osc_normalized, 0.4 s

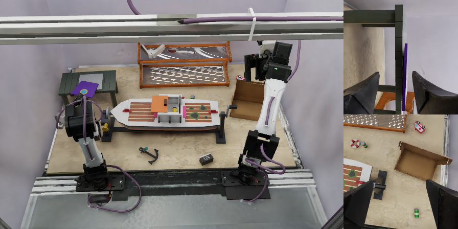R 279 -342 363, 85 12 -52, 15 -99 0, 87. L 369 424 137, 80 60 -11, 12 2 99, 53. Camera -638 29 1172, 66 -2 -75, -4 -100 0

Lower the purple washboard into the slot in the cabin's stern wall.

[0.000, 0.000, 0.000, 0.000, 0.000, 0.000, -1.00, 0.068, 0.019, -0.001, -0.006, 0.002, 0.000, -0.21]
